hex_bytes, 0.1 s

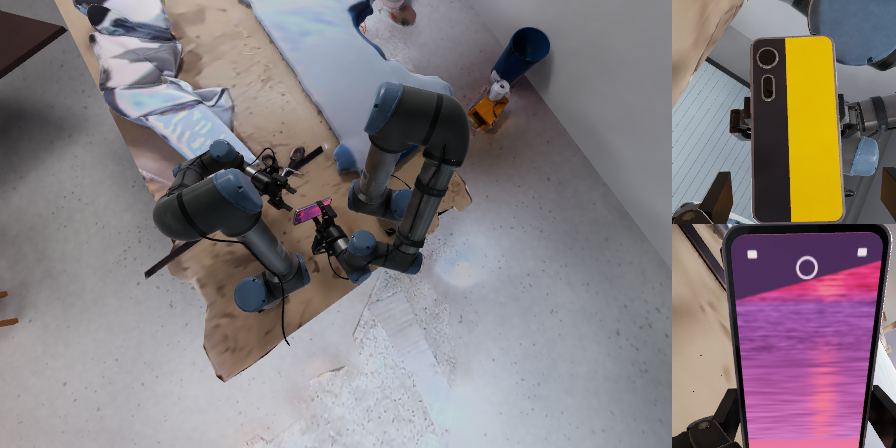R -73 1012 207, -51 37 78, 24 -81 54, 79. L -156 998 233, 84 -6 -53, 27 -81 52, 88. Camera 1163, 0 99 15, 100 0 0

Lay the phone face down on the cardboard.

81880B7FF7EE8178058FF800800800800800800000
